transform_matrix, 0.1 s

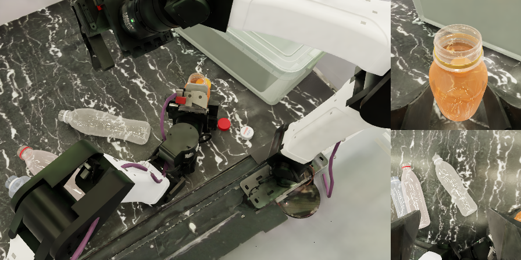R 283 -95 262, 68 33 -66, 21 -94 -26, 87. L 250 -234 47, 75 -67 1, -67 -75 0, 58. Camera -116 -3 705, 40 -25 -88, -53 -85 0
right matrix: 0.706 0.211 0.676 0.283 -0.037 -0.942 0.333 -0.095 0.707 -0.260 -0.657 0.262; gripper: 0.087
left matrix: -0.005 -0.666 0.746 0.250 0.002 -0.746 -0.666 -0.234 1.000 -0.002 0.005 0.047; gripper: 0.058

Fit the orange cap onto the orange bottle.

right matrix: 0.744 0.393 0.541 0.307 0.227 -0.910 0.348 -0.122 0.629 -0.136 -0.766 0.227; gripper: 0.074
left matrix: -0.003 -0.660 0.752 0.247 -0.006 -0.752 -0.660 -0.220 1.000 -0.007 -0.001 0.074; gripper: 0.050
